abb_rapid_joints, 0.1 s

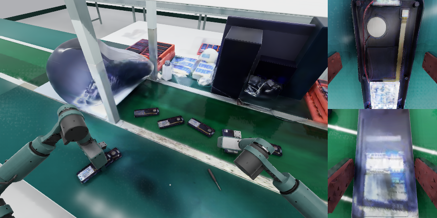R joints 150 -86 45 85 1 -88 -128, 701 -301 18, 56 -9 -82, -16 -99 0, 55. L joints -143 -86 136 -99 -26 116 -11, 603 267 31, 0 0 -100, -68 -74 0, 78. Base. Camera 301 -2 620, 72 1 -69, 1 -100 0
T_ROB_R: MoveAbsJ [150.3,-86.4,45.5,84.8,0.9,-88.1,-128.2], vmax, fine, tool0;
T_ROB_R: g_MoveTo 54.6;
T_ROB_L: MoveAbsJ [-142.5,-85.7,136.3,-99.3,-26.3,115.7,-10.6], vmax, fine, tool0;
T_ROB_L: g_MoveTo 78.0;
Set_base [0.0,0.0,0.0];

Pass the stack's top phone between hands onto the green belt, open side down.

T_ROB_R: MoveAbsJ [150.0,-86.5,45.6,84.6,0.6,-87.5,-128.3], vmax, fine, tool0;
T_ROB_R: g_MoveTo 71.3;
T_ROB_L: MoveAbsJ [-141.9,-85.7,136.6,-99.1,-25.8,114.8,-10.5], vmax, fine, tool0;
T_ROB_L: g_MoveTo 37.9;
